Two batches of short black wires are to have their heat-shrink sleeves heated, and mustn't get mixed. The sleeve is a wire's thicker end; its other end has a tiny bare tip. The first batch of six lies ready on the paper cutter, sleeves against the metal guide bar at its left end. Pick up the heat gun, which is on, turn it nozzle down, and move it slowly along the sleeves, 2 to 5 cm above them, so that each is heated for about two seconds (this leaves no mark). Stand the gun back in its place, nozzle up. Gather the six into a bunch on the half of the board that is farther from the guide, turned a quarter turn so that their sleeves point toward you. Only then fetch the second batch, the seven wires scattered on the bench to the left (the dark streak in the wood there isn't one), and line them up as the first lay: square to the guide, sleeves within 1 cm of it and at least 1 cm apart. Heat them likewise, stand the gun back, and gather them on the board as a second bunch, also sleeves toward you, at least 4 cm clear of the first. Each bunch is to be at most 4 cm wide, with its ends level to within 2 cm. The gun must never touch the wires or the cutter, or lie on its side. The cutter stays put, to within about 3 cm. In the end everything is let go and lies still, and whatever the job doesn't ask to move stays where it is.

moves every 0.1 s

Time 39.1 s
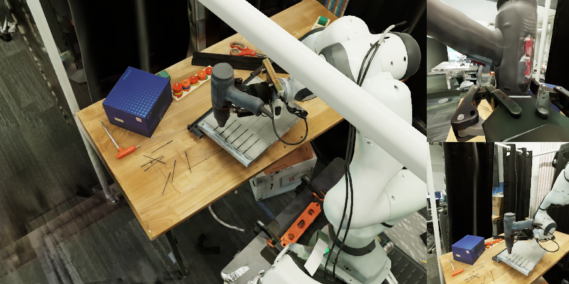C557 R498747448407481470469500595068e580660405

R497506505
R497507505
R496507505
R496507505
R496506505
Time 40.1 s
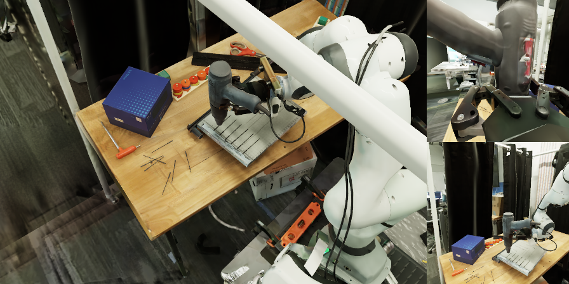C557 R496747450407481470469500595068e580661406

R498507503
R498507503
R499507503
R499506503
R499506502
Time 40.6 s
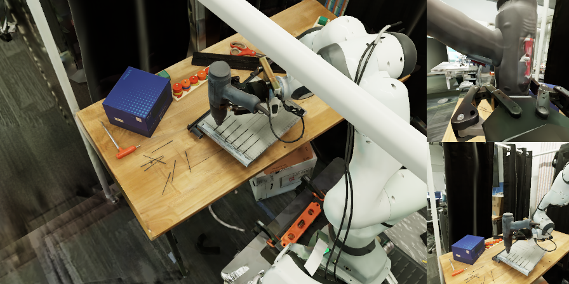C557 R496748451406481470470500595068e579662407

R499504502
hold
hold
R501498499
R501497499
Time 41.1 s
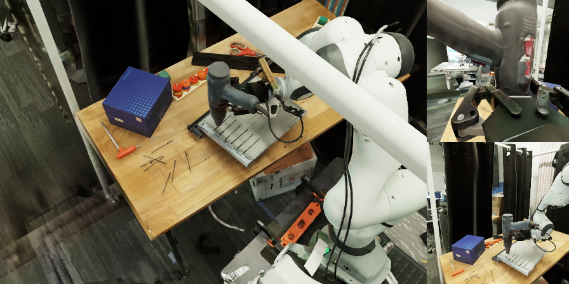C557 R495749452407481470470500595068e579663408

R501497498
R500498499
R500498500
R499498500
R498498501
R498498502
R498499502
R498499502
R497500503
R497500503
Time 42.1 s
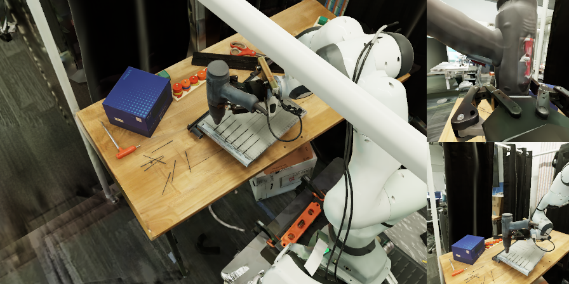C557 R494748452407480470470499595068e579663408

R497501503
R505477506
R513453509
R531444515506502502490
R548442520514504504490
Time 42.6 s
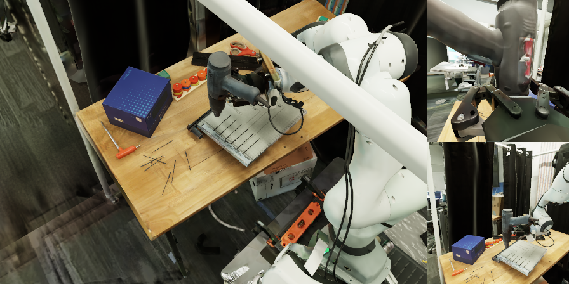C557 R496739456407479470470495595068e581660405

R561453522524507506490
R566466519532507507490
R565476516536507507490
R561481515539507507490
R558482515540507506490
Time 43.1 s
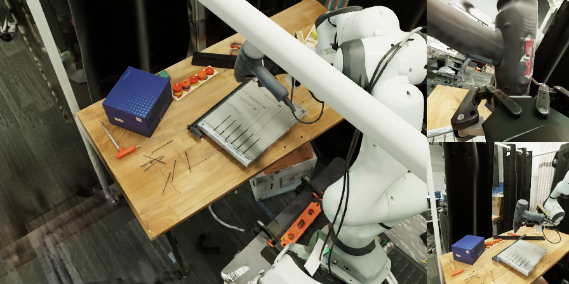C557 R518727466405481474485456588068e589655401

R557481515541507505490
R558481516541506504490
R559481516541506503490
R560483517541506502490
R560485517541507501490
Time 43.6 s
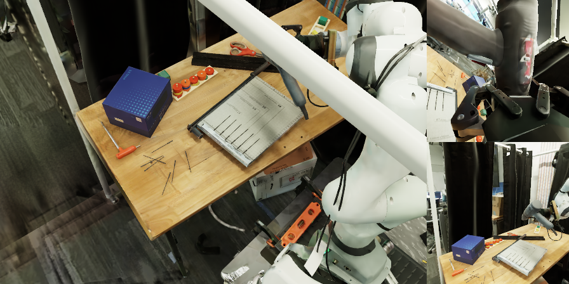C557 R536721475404487476497420560068e595654399

R561488518541507500490
R561491518541507499490
R561494518541506498490
R561496518541506498490
R561500519540506497490
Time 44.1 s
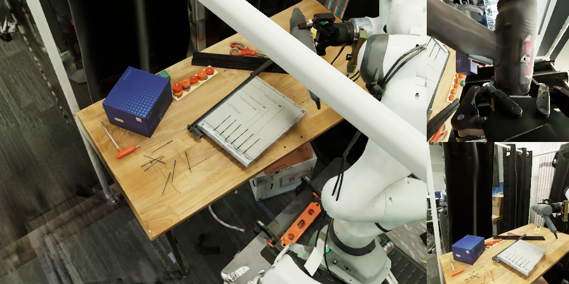C557 R560716485401497485502400507068e601654399

R561503521540506496490
R562509522540506495490
R562513523540506493490
R561520523540506492490
R560524524541507491490
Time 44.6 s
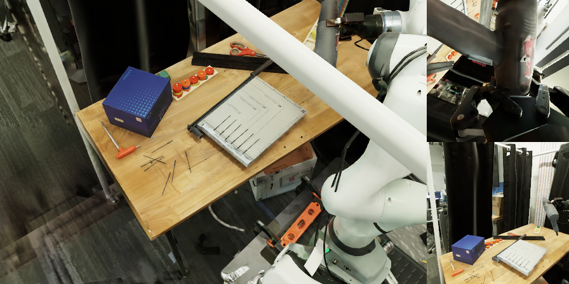C557 R581717493400506498496410457068e607656400

R557533525541507490490
R555539525540507489490
R550547523540508487490
R545552521540508487490
R537557518540508486490
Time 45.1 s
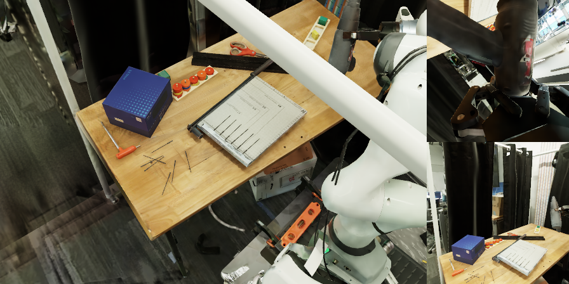C557 R599731501402515514480443421068e612661404

R532559516540508487490
R525561513540509486490
R520562510540510486490
R515563506534509488490
R511562503527507490490
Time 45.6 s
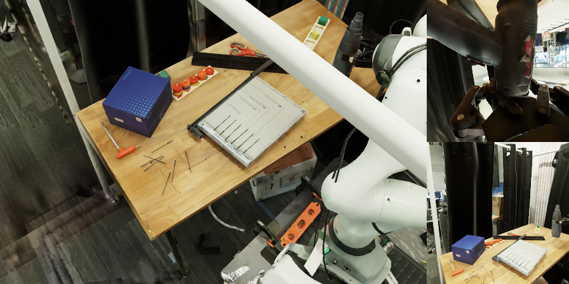C557 R606754505407519531466487407068e614666409

R508554501517505493490
R506547501511503496490
R506536501507502497490
R506528502505502498490
R508520504504502498490
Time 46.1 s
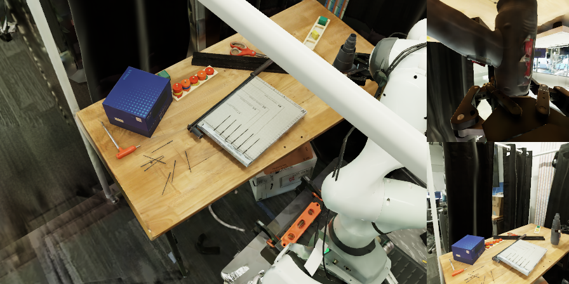C557 R605769504408519535464496407068e616672414

R508515505504501498490
R508511504504501498490
R508509504504501497490
R508508503504501498490
R508507503503501498490
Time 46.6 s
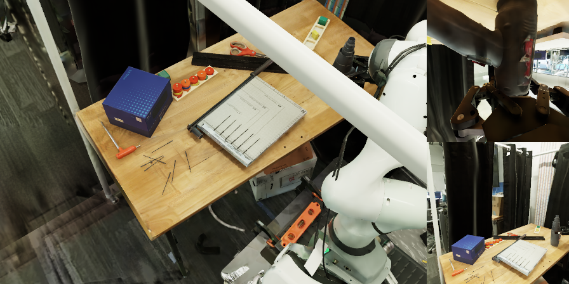C557 R606773505408519535464497407068e616675415

R507506503503501498490
R507506502503501498490
R507506502503501498490
R507506502503501498490
R507505502503501498490
R507505502503501498490
R506505501502501498490
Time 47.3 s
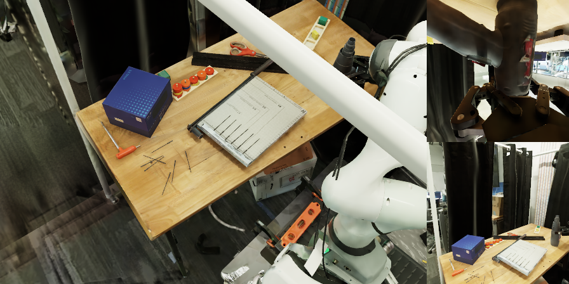C557 R606774505409519536463499407068e617676416

R505503501
R503502500
hold
hold
hold
hold
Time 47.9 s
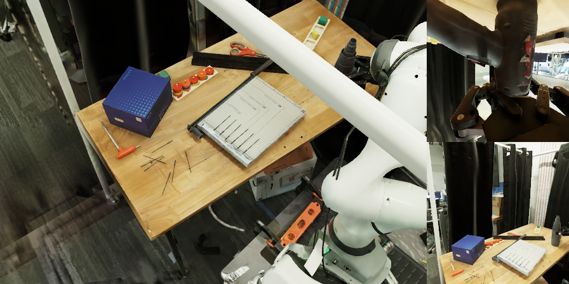C557 R608774506409520537463500407068e618676416

R499500499500500500514
R499500499500500500514
R499500499500500500514
R499500499500500500508
R499501498
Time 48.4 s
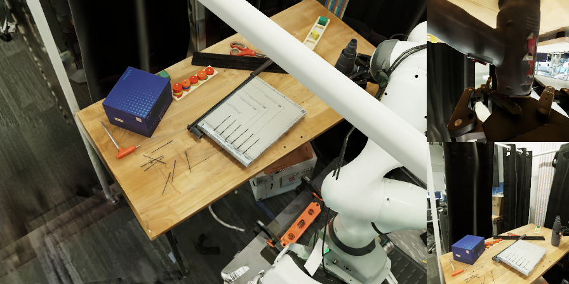C557 R608774506409519537463501407082e618675415

R500502497
R512494492
R524485487
R542471479498500500500
R556460470
R554458464483500495500
R545460461469502490500
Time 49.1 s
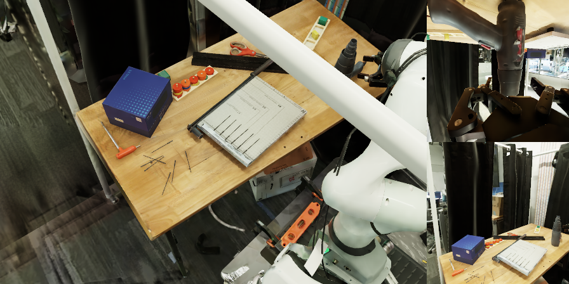C557 R624764499410523538460495408082e621671410

R525466460458504486500
R508471461454507483500
R490481462452510481500
R479488461453513481500
R466496460454516480500
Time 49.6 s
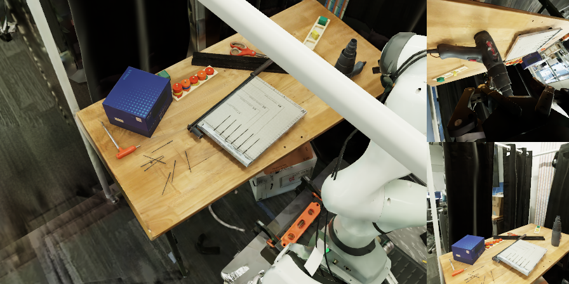C557 R628755487421557523447457427082e611655396

R458501459456518479500
R444507459458521478500
R435511460460523477500
R425516462465524477500
R421519464469525476500
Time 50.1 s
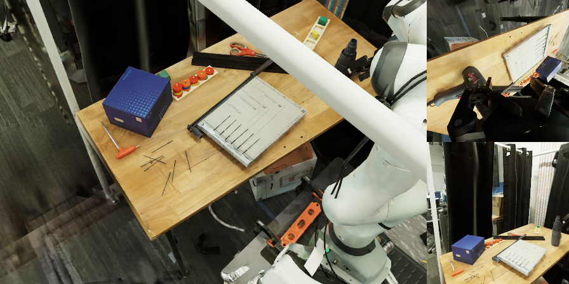C557 R609758477442581503423446466082e601645380

R419522468474524477500
R420524471478524477500
R423525475482524478468
R425527479485524478468
R426528483488524478461
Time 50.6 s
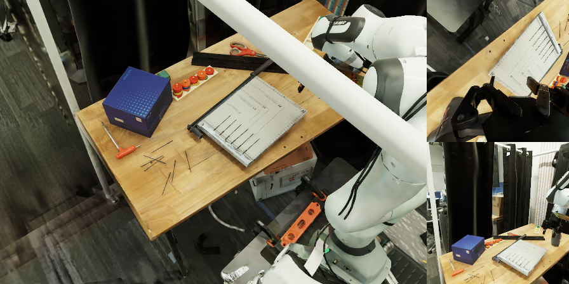C557 R572767467467594489406467508064e593642372

R426528486490523479471
R426530489492523479481
R426533493493524479490
R426536497495524479500
R424537501497525479500
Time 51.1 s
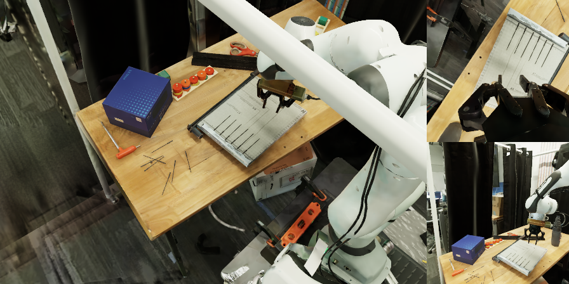C557 R541776459485598486408492537040e583644376

R427536506500524480500
R429535508501523481500
R440531510503521484500
R449528512503519486500
R461523512504516488500
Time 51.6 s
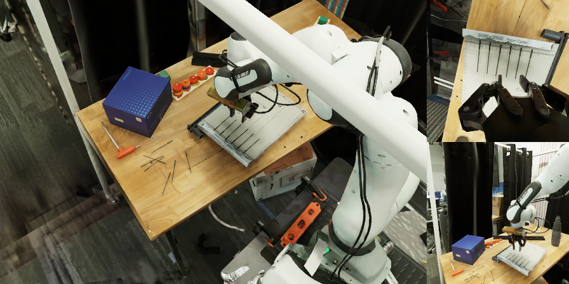C557 R516785457500599488420507560040e568650384

R469519512504514489500
R477516511503511490500
R481513510503510491500
R490509509502507492500
R498507509501504494500
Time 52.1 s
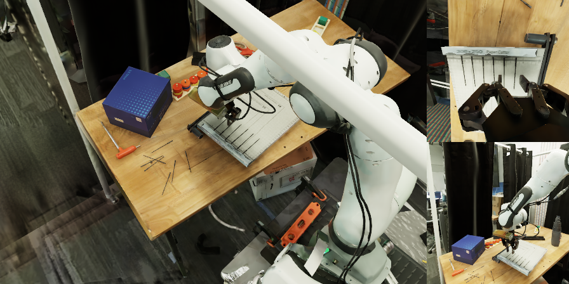C557 R506790458505599491429510569040e560655386

R503505508501502495500
R506503508501501495500
R506503506501501495500
R505503505501501495500
R503503504500501496500
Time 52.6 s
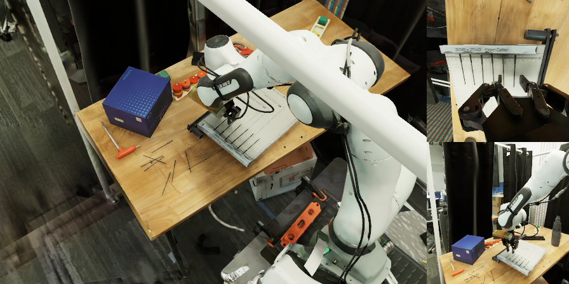C557 R507790459507599491430511570040e559655387

R501503503
R500502502
hold
hold
hold
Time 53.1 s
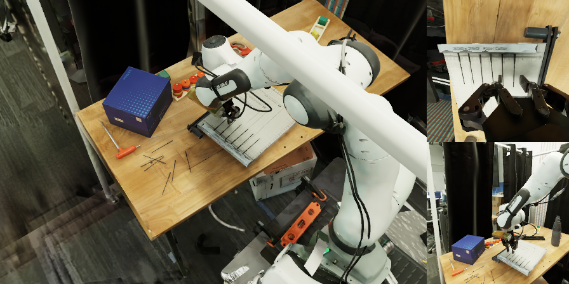C557 R507791460509599491430513571040e558657388

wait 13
R499502498
R498504497
R498505497
R498506497
R497508497
R497509497
R497510498
R497510499
R497511499
R496511500
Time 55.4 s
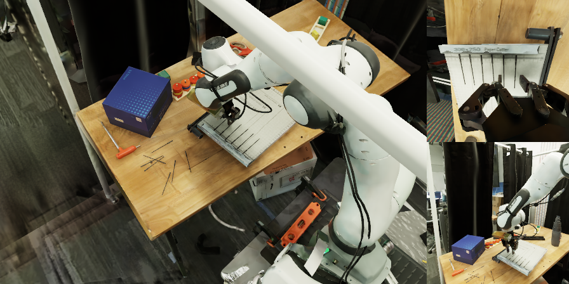C557 R507791459510599491430513570040e557657387

R496512500
R496512501
R496512501
R495513502
R495513502
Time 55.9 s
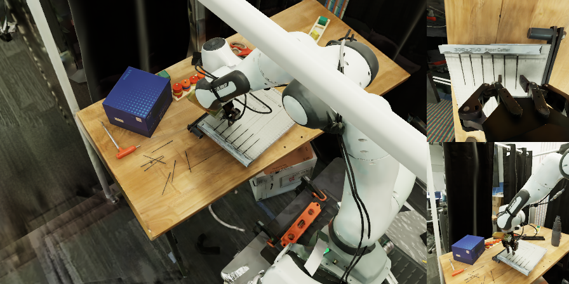C557 R507793459510599490430514570040e557657388

R495513502
R494513502
R494512503
R494513503
R494513503
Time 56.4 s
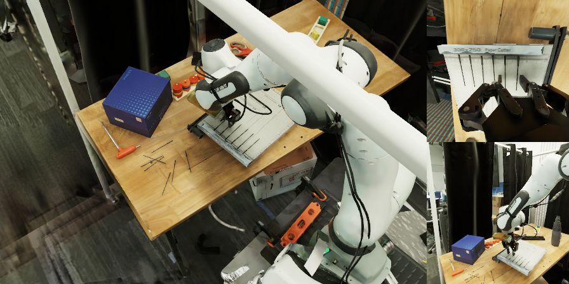C557 R507794459511599490430515570040e557658388

R493513503
R493513503
R493513503
R494513503
R494513503
